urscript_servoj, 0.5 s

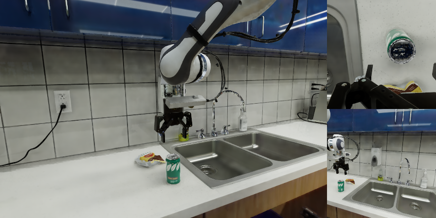R joints 9 4 12 -128 -4 134 22, 507 187 167, 4 -3 -100, 0 100 -2, 88. Camera -46 459 373, 91 -38 -13, -39 -92 -3
servoj([0.1566, 0.0707, 0.2119, -2.2425, -0.0753, 2.3463, 0.3809])
rq_move(0)

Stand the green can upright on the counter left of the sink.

servoj([0.1531, 0.0908, 0.2208, -2.2134, -0.0354, 2.3055, 0.3437])
